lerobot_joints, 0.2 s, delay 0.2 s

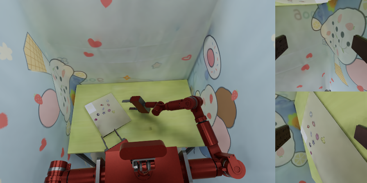R joints -162 -105 133 -77 -31 10 -110, 532 67 78, 35 77 -53, -22 -49 -85, 94. L joints 97 106 144 84 106 -83 -81, 293 200 113, 87 49 4, -49 86 11, 94. Camera -98 20 1218, 55 -3 -84, -7 -100 -1
{"right_j1.pos": -162.4, "right_j2.pos": -104.5, "right_j3.pos": 133.5, "right_j4.pos": -77.0, "right_j5.pos": -31.0, "right_j6.pos": 9.7, "right_j7.pos": -109.7, "right_grip.pos": 100, "left_j1.pos": 96.7, "left_j2.pos": 106.3, "left_j3.pos": 144.2, "left_j4.pos": 84.0, "left_j5.pos": 106.5, "left_j6.pos": -82.9, "left_j7.pos": -80.8, "left_grip.pos": 100}

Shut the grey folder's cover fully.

{"right_j1.pos": -162.2, "right_j2.pos": -103.1, "right_j3.pos": 134.5, "right_j4.pos": -77.4, "right_j5.pos": -31.9, "right_j6.pos": 8.7, "right_j7.pos": -109.5, "right_grip.pos": 100, "left_j1.pos": 95.5, "left_j2.pos": 105.4, "left_j3.pos": 145.6, "left_j4.pos": 84.7, "left_j5.pos": 104.9, "left_j6.pos": -84.3, "left_j7.pos": -79.6, "left_grip.pos": 100}
